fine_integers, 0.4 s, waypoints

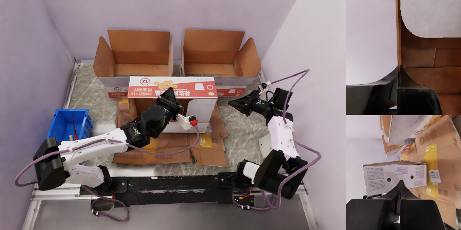R 286 -262 225, 68 66 -32, -12 -33 -94, 0. L 268 2 332, 82 -57 -7, -6 2 -100, 3. Camera -191 45 943, 50 -6 -86, -5 -100 4
28605,-26193,22521,-18485,6169,-6468,0,26799,248,33192,-9079,16986,-16032,288

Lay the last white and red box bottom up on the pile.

28613,-26184,22577,-18519,6141,-6410,0,27065,-431,32469,-9152,17032,-16071,0
